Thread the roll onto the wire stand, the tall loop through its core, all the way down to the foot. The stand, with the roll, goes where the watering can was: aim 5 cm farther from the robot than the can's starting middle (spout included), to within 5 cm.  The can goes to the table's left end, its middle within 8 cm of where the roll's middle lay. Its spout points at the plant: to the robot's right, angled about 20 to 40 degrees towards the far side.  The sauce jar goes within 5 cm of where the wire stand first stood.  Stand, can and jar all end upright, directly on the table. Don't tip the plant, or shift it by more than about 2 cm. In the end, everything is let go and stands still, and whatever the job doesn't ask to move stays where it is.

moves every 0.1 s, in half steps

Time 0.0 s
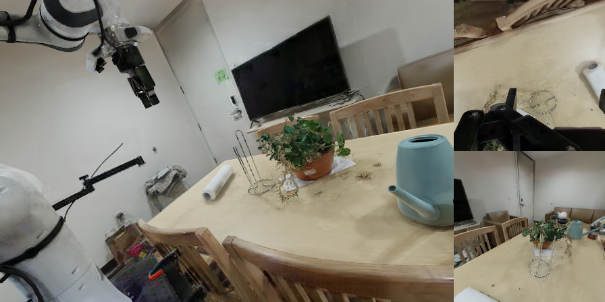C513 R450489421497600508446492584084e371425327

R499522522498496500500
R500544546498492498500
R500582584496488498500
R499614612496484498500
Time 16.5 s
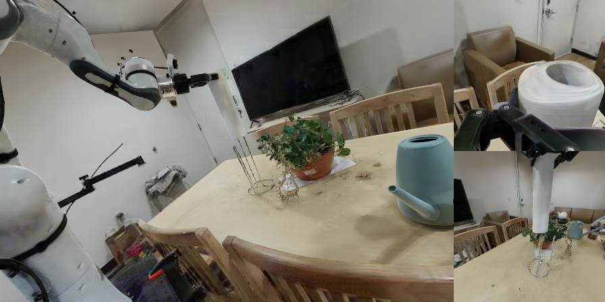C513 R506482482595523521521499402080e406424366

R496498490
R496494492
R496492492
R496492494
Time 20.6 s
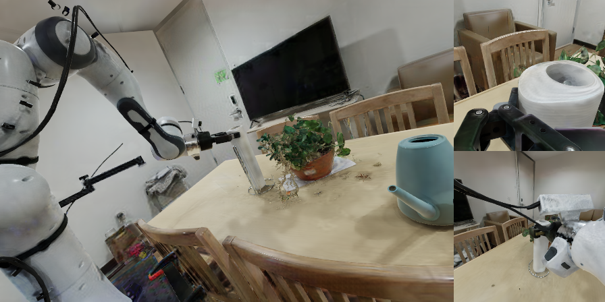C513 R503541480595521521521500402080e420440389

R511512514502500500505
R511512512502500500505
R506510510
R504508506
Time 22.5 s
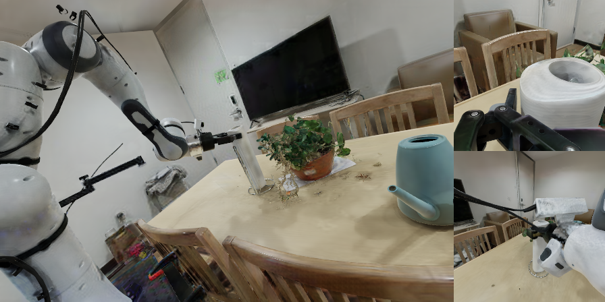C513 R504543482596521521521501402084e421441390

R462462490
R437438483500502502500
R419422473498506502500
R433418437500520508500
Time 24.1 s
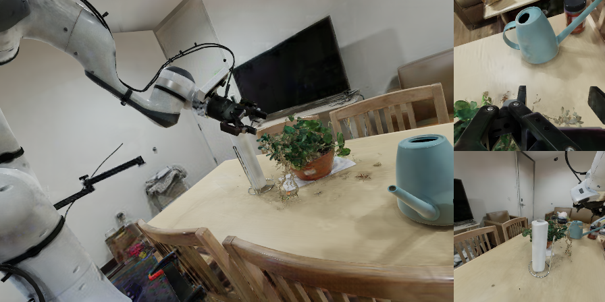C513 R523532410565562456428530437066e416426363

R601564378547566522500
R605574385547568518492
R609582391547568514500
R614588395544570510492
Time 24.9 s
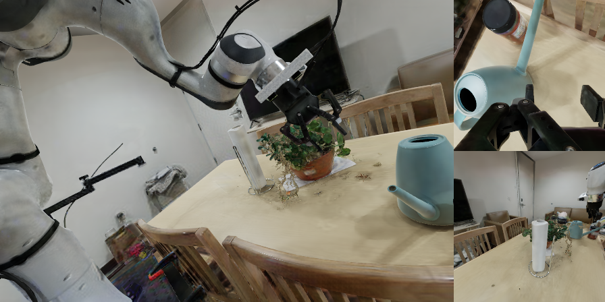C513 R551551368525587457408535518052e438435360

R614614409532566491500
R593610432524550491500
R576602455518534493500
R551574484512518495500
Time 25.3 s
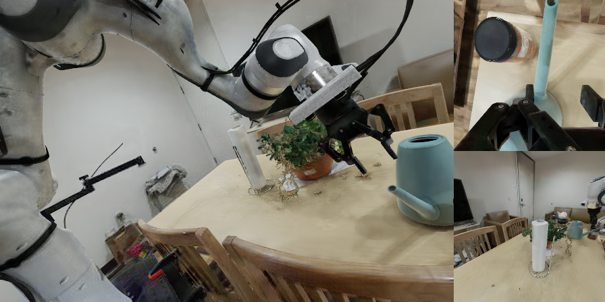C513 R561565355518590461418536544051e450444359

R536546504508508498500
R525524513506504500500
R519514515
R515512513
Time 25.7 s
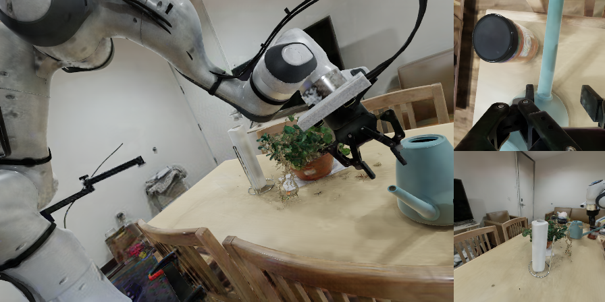C513 R564567354519590461419536546051e452447359

R513514511
R510516510
R506514508
R504508502
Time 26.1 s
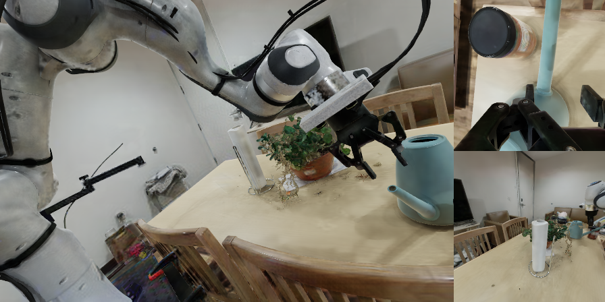C513 R565569356518591463420536548051e454448359

hold
R500498496
R498496496
R498496498
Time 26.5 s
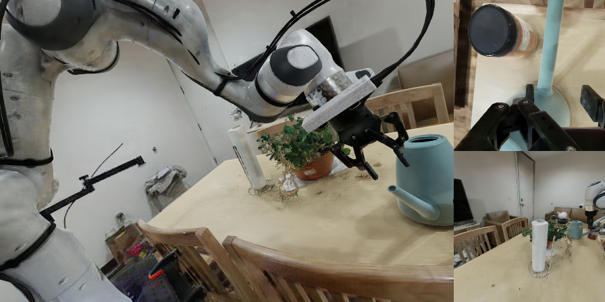C513 R566570356518591463419535548051e454449359

R496496500
R496496500
R494498500
R494498498
R496498498
R496498498
R496496500
R496496500
R496496500
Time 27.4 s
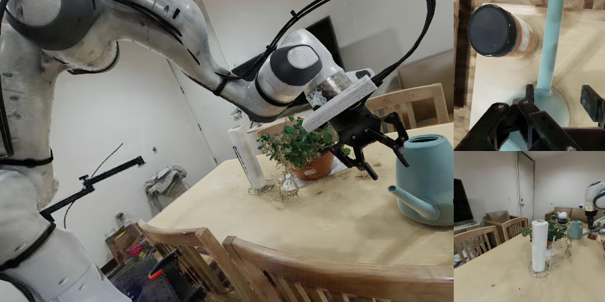C513 R566570356518591463419535547051e454449359

R498496500
R498496500
hold
hold
hold
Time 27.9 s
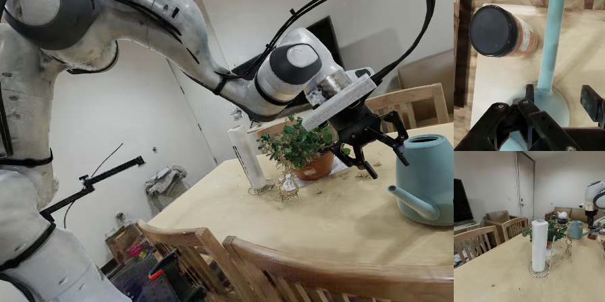C513 R566569356518591463419535547051e454449359

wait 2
R501526488500494500500
R505550476500490500500
R513574465500488500500
R522592459500486496500
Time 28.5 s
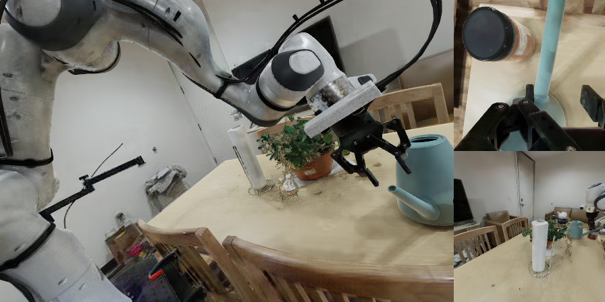C513 R564574353517592464417533545051e455450358

R530594459500488496500
R532590463500492494500
R535572472498494494500
R537556480498494492500
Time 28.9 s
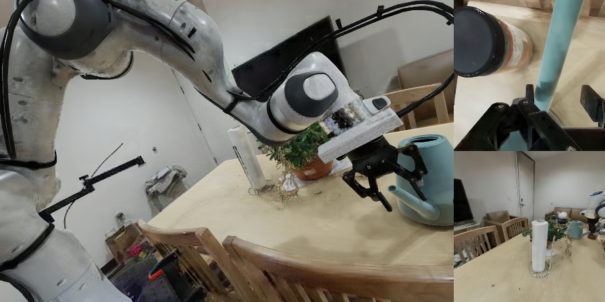C513 R564585348517592465416532544051e460456357

R539538486498494492500
R538528490498494492500
R534518493498496492500
R532514493498496494500
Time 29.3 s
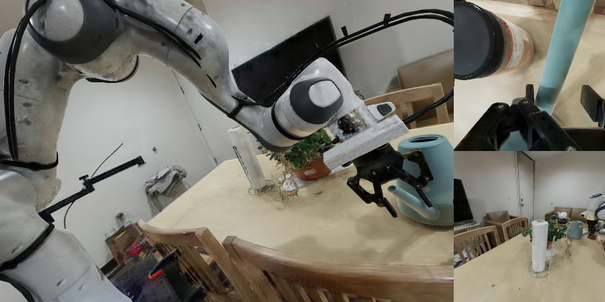C513 R566588348517592465416532543051e461458357

R530512493498496494500
R530514493498496494500
R528514493498496494460
R524514495498496494460
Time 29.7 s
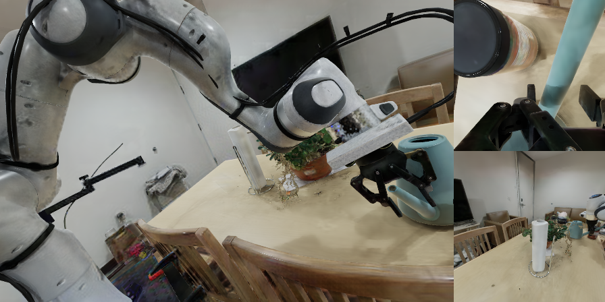C513 R568588347519592465416533542043e462459357

R518512495498498496460
R510506498498498496462
R504500500500500498472
R500498502500502498477
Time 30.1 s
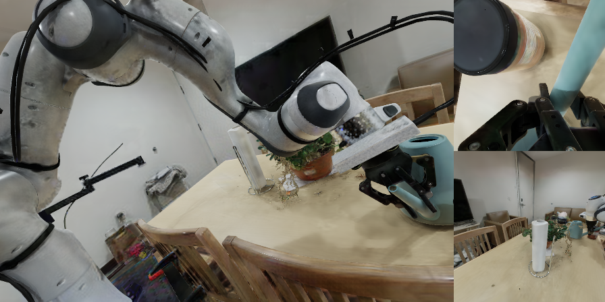C513 R570590347520591464415535540024e463461357

R498498502500502498477
R498498502500502498477
hold
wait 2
R496498502
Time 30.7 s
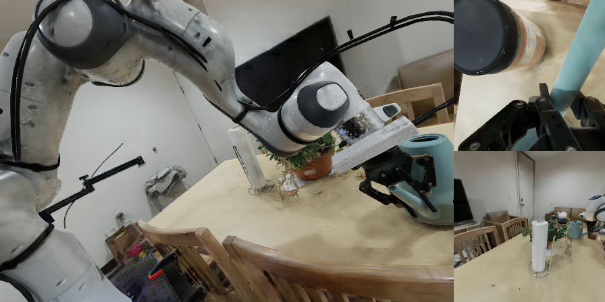C513 R570590347521591464416535541024e463461357

R496488502
R496478502
R496458502
R496440500
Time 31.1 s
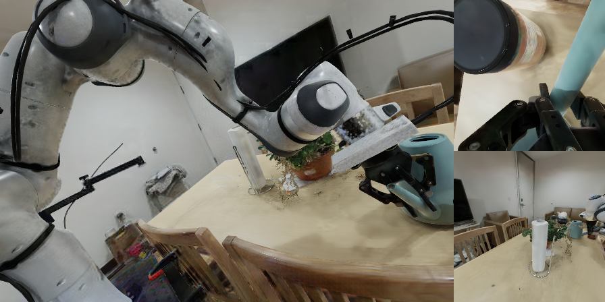C513 R570589347521591464416536541024e463460357

R494422500
R490410498
R482428497
R476448497498500508490
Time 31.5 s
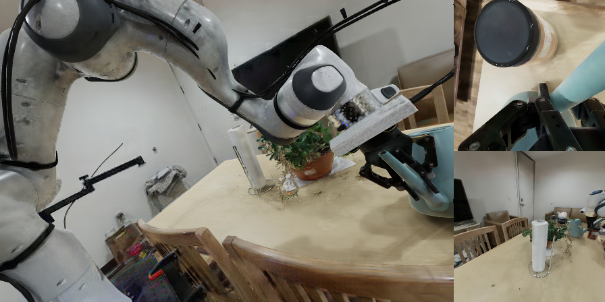C513 R573580347524590464418538542024e461457356

R472468499500498510490
R472480499500498510490
R472484501500498510490
R472484501500498510490
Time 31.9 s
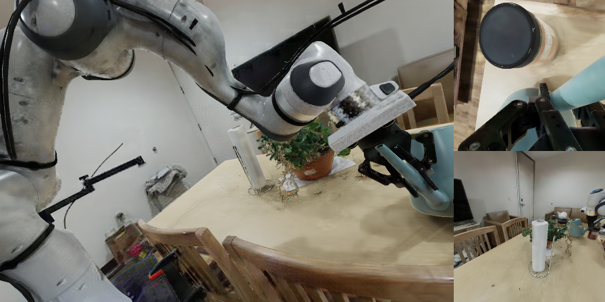C513 R572579347523590464418538542024e460456356

R474486501500498508490
R482488503502498506490
R490494502
R496498500
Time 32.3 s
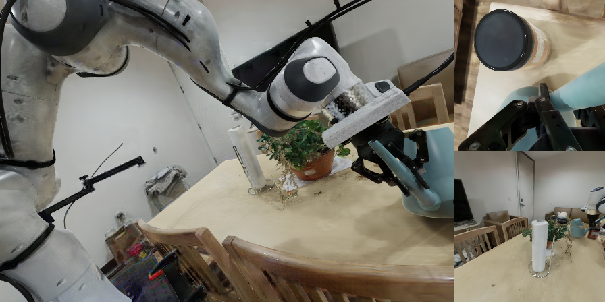C513 R569577347520591464416535541024e458453356

hold
R504502498
R506502498
R506502498
R506502500
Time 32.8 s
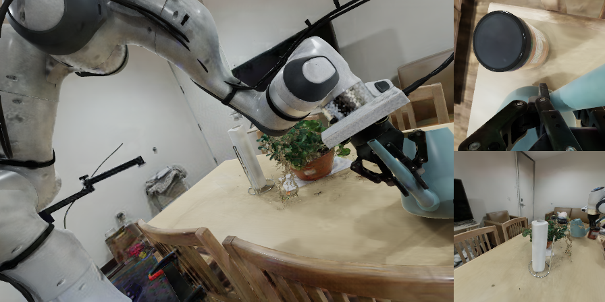C513 R569577347520591464416534541024e458453356

R506502500
R506502500
R506502502
R506502502
R506502502
R506502502
R506502502
R506502502
R506502502
R506502502
R500512498506500496490
R494520494512500491490
R482534489521500487490
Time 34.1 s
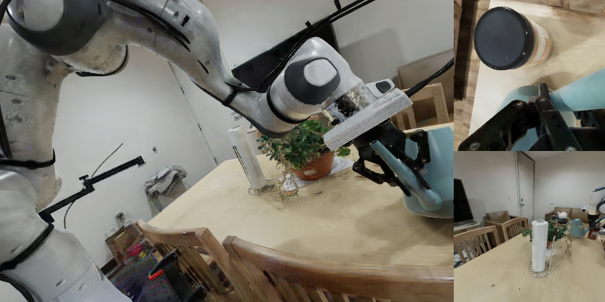C513 R570578347523592467416536542024e458453354

R467544485527502487490
R457548486529502487490
R454546490527502487490
R456530498520500493490
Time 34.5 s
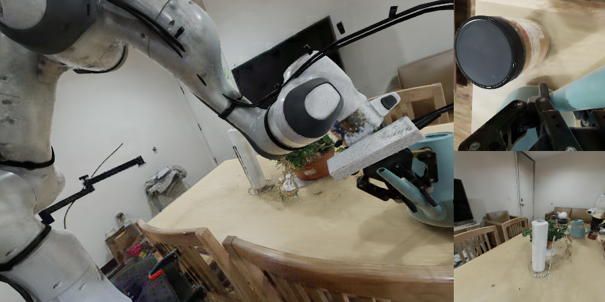C513 R568585344531593480420537547024e459453349

R458526504518500495490
R462524508516500495490
R466518507514498495490
R468518505512498497490
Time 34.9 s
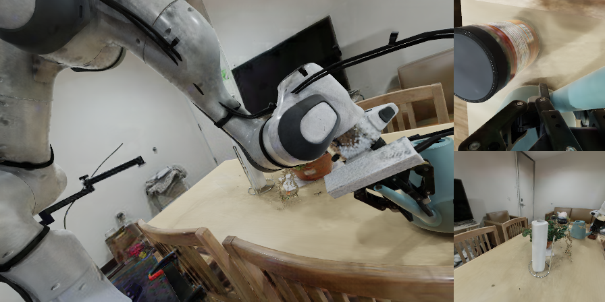C513 R566588344534593487421536550024e460453346

R472516503510498498490
R476512505508498500490
R478508505
R480506505
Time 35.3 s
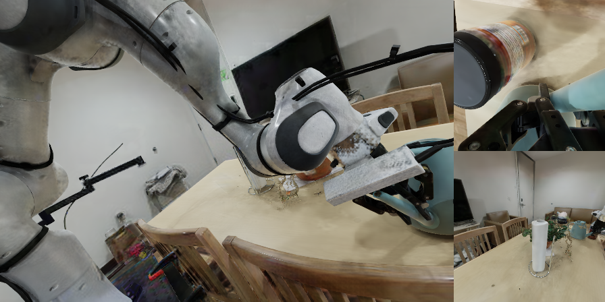C513 R564589344535593490422536551024e460453344

R482506505
R482506505502500502528
R482506505502500502528
R484504505500500502528
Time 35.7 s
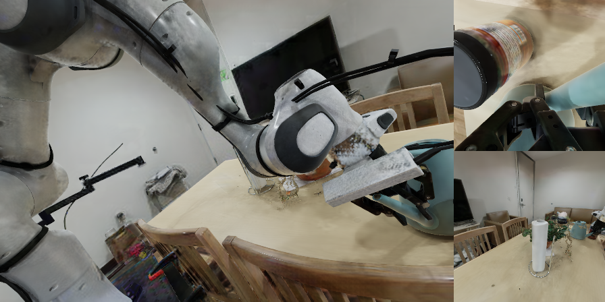C513 R564589344535593490422535551032e460453344

R486502503500500502519
R490500500500500500510
R492498498
R496496498
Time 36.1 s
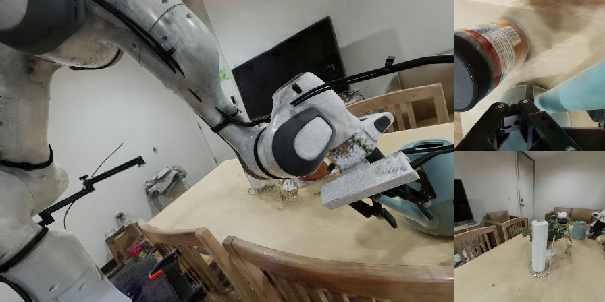C513 R562590345535593491421535551052e460453344

R498494496
R500494496
R500498496
hold
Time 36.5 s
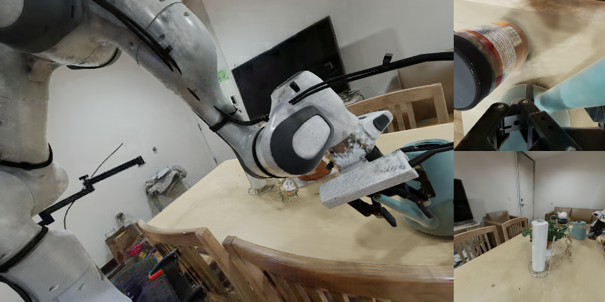C513 R562590345535593491422535551052e459453344

hold
R502504500486496499500
R504504502472492497500
R506504506464488496500
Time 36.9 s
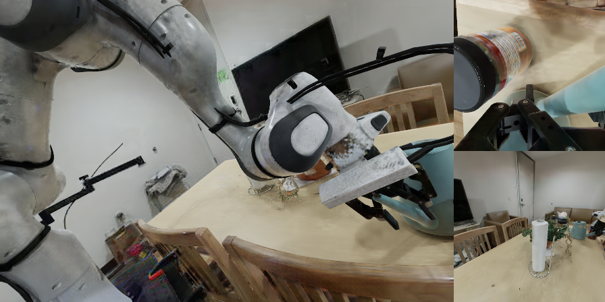C513 R562589343536592485420539546052e459453350

R511508514460488494500
R512514509458488494500
R514518503458488494500
R518522497456488494500
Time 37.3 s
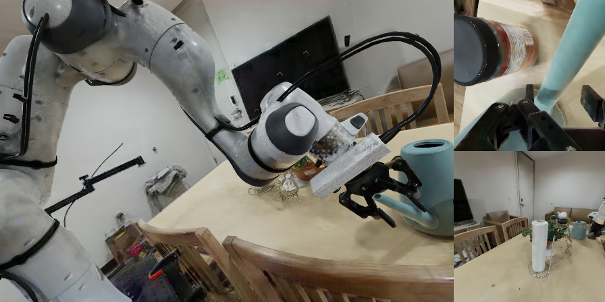C513 R561588345540587470418548531052e456455366

R520520495456488494500
R526520493454488492500
R530518495452488492500
R530516497464492492500
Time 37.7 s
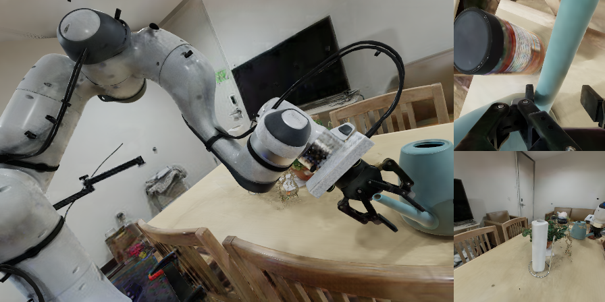C513 R561589344544579456418554516052e454461380

R530516499476496493500
R526514497486498495500
R526510493490500496500
R524508493492500496500
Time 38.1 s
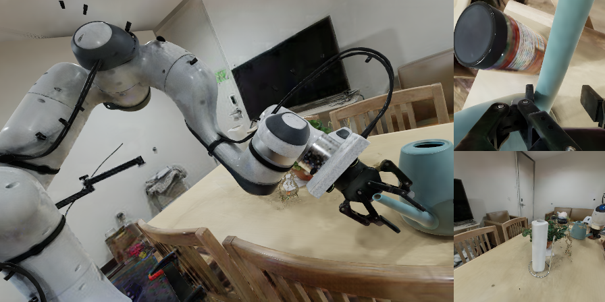C513 R562590344545575453418556511052e453465385

R522508495494500496500
R518510499
R512510499
R508508500
